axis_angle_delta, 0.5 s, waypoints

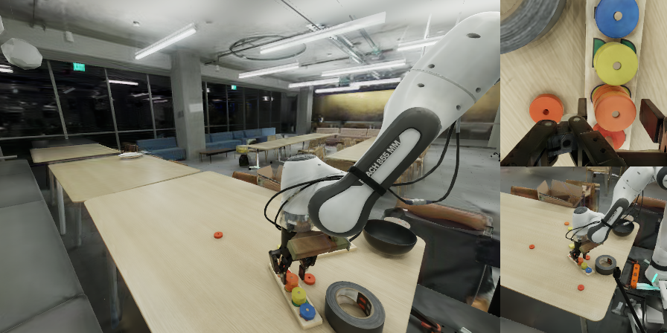R 447 150 47, 0 0 -100, 48 88 0, 49. Camera 201 562 488, 68 -69 -25, -71 -70 -1

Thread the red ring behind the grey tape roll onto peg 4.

position: -0.9 2.0 4.5; rotation: -0.66 -0.48 -0.57 0.1; gripper: 5.2
